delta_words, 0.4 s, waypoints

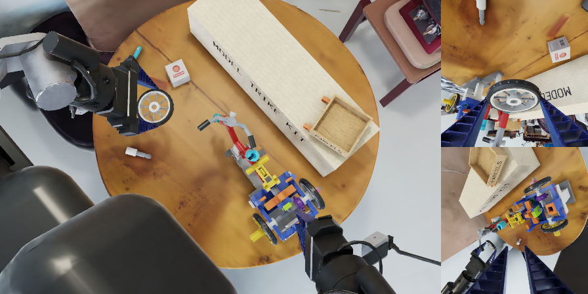R 142 1023 32, -21 78 59, 6 62 -78, 27. L -137 1132 266, 49 87 -2, -2 4 100, 79. Camera 1312, 0 99 16, 100 0 0

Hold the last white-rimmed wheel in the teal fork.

R left 70 up 9 away 36 tipaway 19 ccw 13 tipright 15 open 1 L right 71 up 122 near 58 tipnear 1 cw 7 tipright 9 close 41
